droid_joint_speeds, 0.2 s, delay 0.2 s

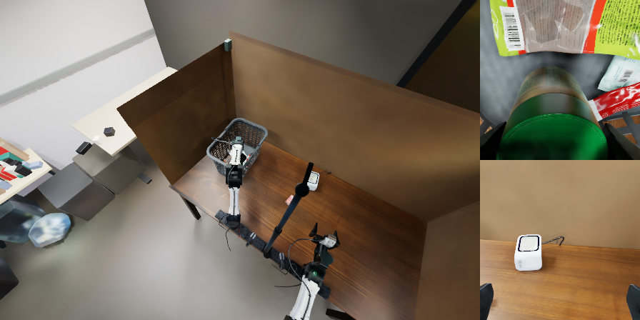R joints 4 1 1 0 -6 1, 243 -217 203, 99 17 1, 17 -99 -2, 104. L joints 31 123 110 -77 0 -48, 359 469 120, 4 0 -100, 98 -19 4, 68. Camera -250 27 1274, 46 33 -82, 58 -82 0

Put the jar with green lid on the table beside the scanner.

[0.00, 0.00, 0.00, 0.00, 0.00, 0.00, 0.00, 0.00, 0.02, 0.00, 0.00, 0.00, -0.01, 0.44]
